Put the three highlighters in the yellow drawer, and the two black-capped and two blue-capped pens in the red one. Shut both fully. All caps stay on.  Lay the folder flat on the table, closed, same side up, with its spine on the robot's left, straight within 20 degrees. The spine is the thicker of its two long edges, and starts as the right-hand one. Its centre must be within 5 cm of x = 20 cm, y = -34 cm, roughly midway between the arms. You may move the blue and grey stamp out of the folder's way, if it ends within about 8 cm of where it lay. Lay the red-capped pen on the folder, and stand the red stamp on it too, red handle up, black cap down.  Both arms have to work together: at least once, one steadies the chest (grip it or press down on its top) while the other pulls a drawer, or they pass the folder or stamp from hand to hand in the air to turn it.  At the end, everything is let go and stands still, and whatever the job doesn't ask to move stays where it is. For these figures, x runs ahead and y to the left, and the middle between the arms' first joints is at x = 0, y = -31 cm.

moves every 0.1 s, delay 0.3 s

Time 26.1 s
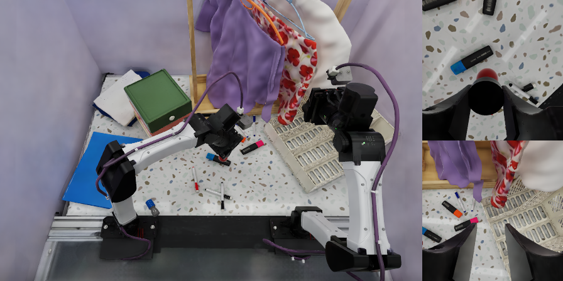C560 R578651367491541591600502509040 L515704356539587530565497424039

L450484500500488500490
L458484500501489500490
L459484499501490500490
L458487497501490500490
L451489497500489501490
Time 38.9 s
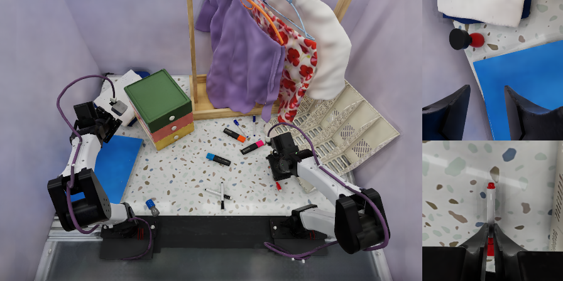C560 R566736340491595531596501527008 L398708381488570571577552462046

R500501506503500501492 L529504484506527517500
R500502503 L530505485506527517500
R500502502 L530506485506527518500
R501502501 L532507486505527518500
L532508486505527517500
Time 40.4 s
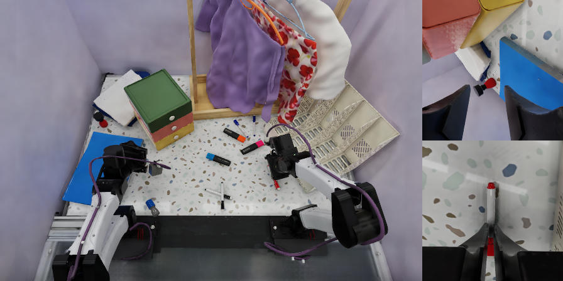C560 R566739344489593535596501528008 L431712362519556581485583446046

L523510500500512513500
L517508503500508511500
L514504505501506509500
L512501506502505506500
L511496506503504505500
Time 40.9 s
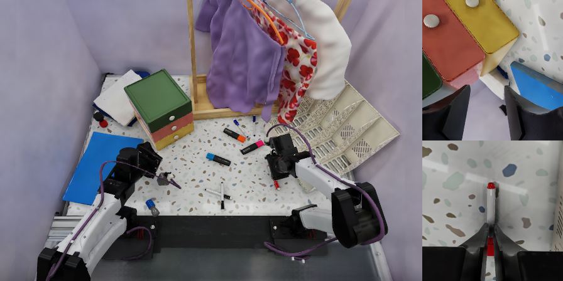C560 R566739344489593535596501528008 L445714361529559576458579455046

L509492507505504503500
L510492507504504503500
L510492508504504503500
L512492508504504503500
L510491507504503502500
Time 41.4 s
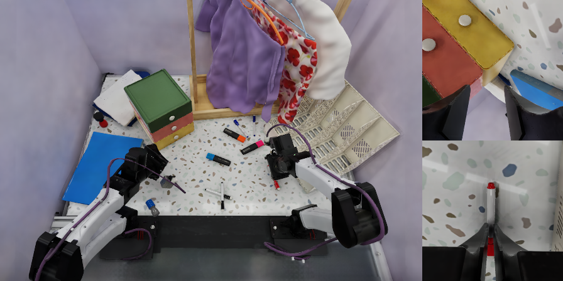C560 R566739344489593535596501528008 L449717361528563573449574456046

L507490507504502501500
L504490506504501500500
L503491506504501500500
L503492505503501500500
L503493505503501500500
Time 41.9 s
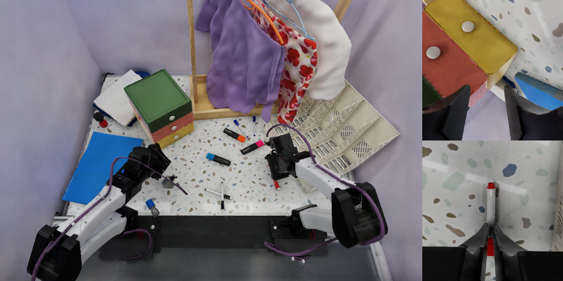C560 R566739344489593535596501528008 L452717361529563572445573458046

L503494504
L502495503
L502497501
hold
hold
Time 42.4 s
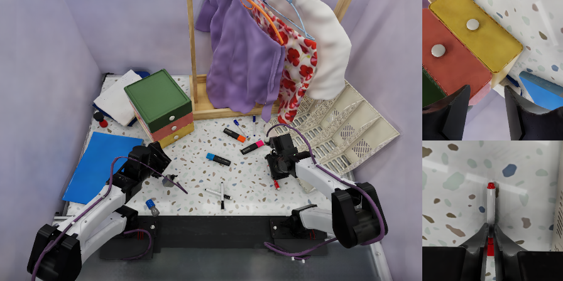C560 R566739344489593535596501528008 L452716363529561573445574460046

hold
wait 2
R500500500500500500522
R500500500500500500522
R500500500500500500520
hold
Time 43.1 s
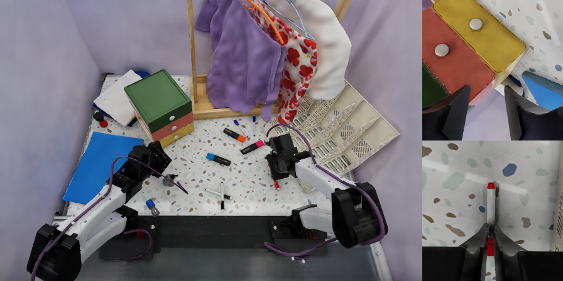C560 R566739343489593535596501528009 L452715363530561574445574461046

hold
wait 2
R500487498
R501474496
R488462500501493501500
R474454508503486502500
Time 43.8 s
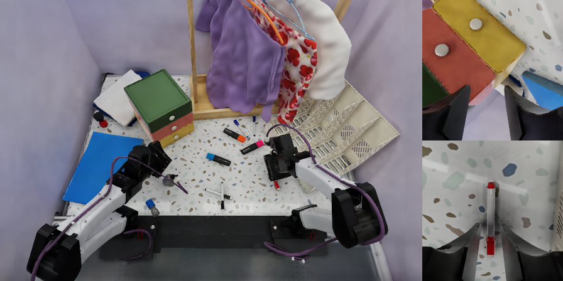C560 R566739343489593534596501528029 L452715363530561574445574461046

R462461513503480503500
R456472512501477502500
R467485508499482501500
R465490511500483501526
R462490514502482502526
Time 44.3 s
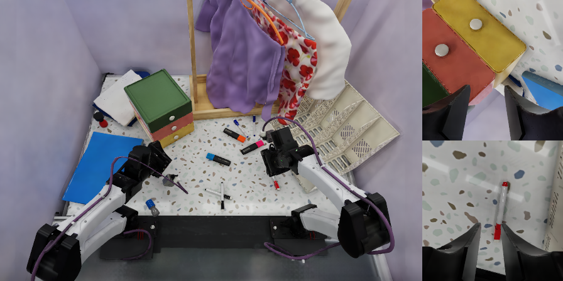C560 R560726345483592536592501539029 L452715363530561574445574461046

R463489515503483503518
R458490519504482504500
R455492521505481504500
R455492521505482504500
R451494522506481505500
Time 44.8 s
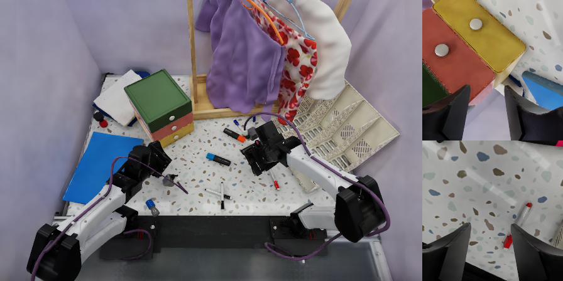C560 R548724347476592529581503558055 L452715363530561574445574461046

R449494523506481506500
R452494522506483506500
R449497522506481506500
R448500521506480506500
R452500519506482505500
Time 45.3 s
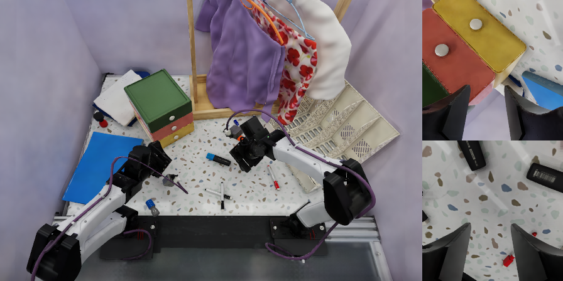C560 R534724351468591524567504574055 L452715363530561574445574461046

R453506519506482506500
R457508517506483506500
R459509517505484506500
R464511515505488505500
R470510513505491505500
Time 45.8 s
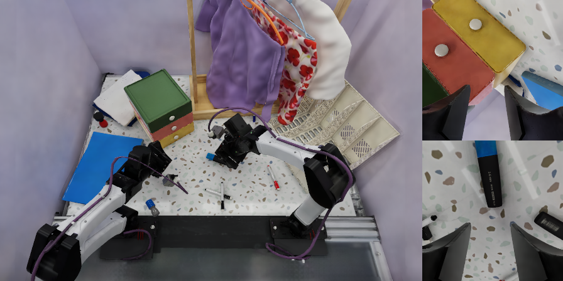C560 R521728356461590519550503587055 L452715363530561574445574461046

R475508511504494505500
R478507511504496505500
R480507509503497504500
R482504507503497504500
R483504506502497504500
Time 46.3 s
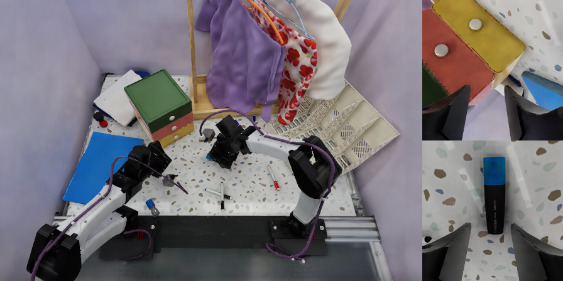C560 R515734358458589516540502592055 L452715363530561574445574461046

R485505505502498503500
R485508505502498503500
R486510504501498503500
R487508503501498502500
R489506502
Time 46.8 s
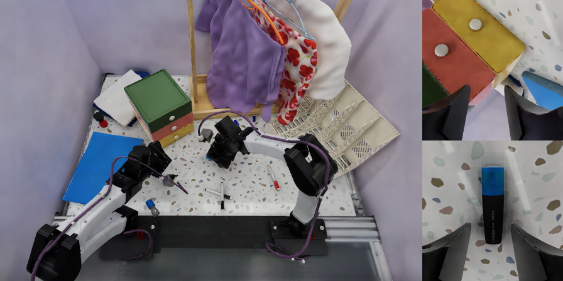C560 R513736360456588517539502592055 L452715363530561574445574461046

R490504501
R490502501
R489502501501498502500
R491502501
R493500502
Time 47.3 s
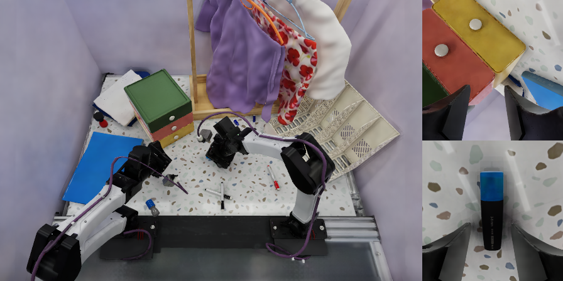C560 R512738360456588517539502592055 L452715363530561574445574461046

R495498503
R497498503
R498498502
R498498502
R499498501
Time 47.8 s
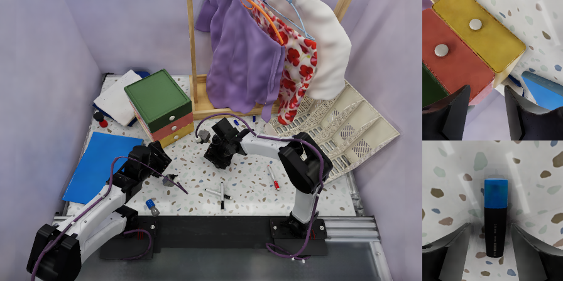C560 R510739360455588517538502593055 L452715363530561574445574461046

R499498501
hold
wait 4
R501500499500500500460
R501499500500500500460
R501500500500500500460
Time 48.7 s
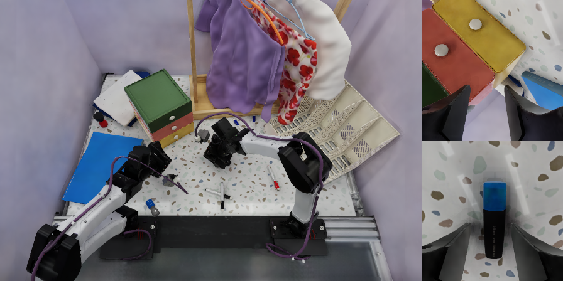C560 R509738361454587517537502593055 L452715363530561574445574461046

R501500500500500500474
R501500499500500500474
R501500499500500500474
R504487498 L512505505
R507474497500501500490 L524510509
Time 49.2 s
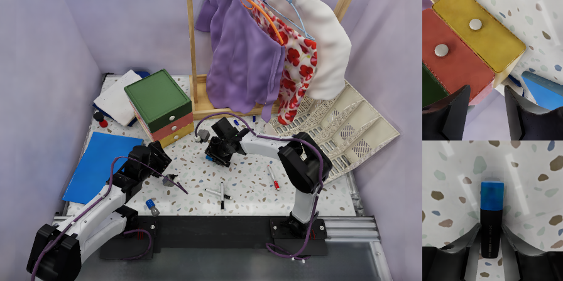C560 R509738361454587517537502593027 L452715363530561574445574461046

R510463499501506502490 L535515515500500499500
R512454502504510504490 L537515520501498497500
R511451505505513506490 L536507525505496495500
R510464505504512504490 L527493524508495493500
R513473506503515503490 L524496528509494493500
R515478508503519503490 L521505530507494494500
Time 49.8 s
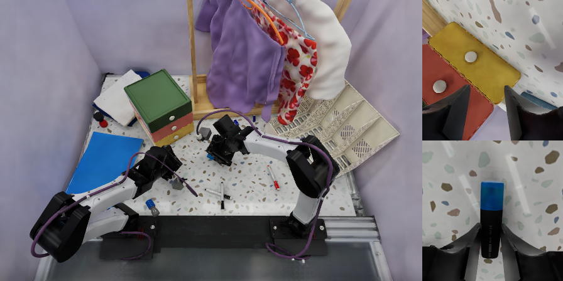C560 R510730359453586519539501592027 L463725363530568567439567459046

R516478509503520503490 L520512529505495495500
R518471512505523505490 L511512532505496496500
R520472513505524506490 L502502535506496494500
R519480511504521504490 L499495532507497494500
R519483511504520504490 L496493527505498495500
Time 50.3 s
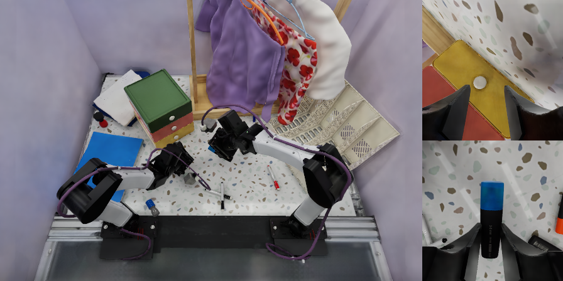C560 R511720361451582529551500586027 L471731371529566569440569459046

R518487511504519504490 L499493519504501497500
R518488511504519504490 L499495515503502497500
R515489510504515503490 L499497512502502498500
R513489511504514503490 L500500507
R511490510504513503490 L502500505
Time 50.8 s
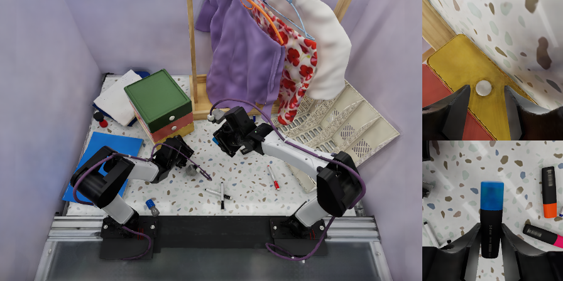C560 R515712364453578542567500575027 L470731380527562573444572459046

R512490511504513503490 L503500504
R512488511505512503490 L502500504
R512487511505512504490 L502500504
R512487511505512504490 L501500504
R510489510505511503490 L501499503
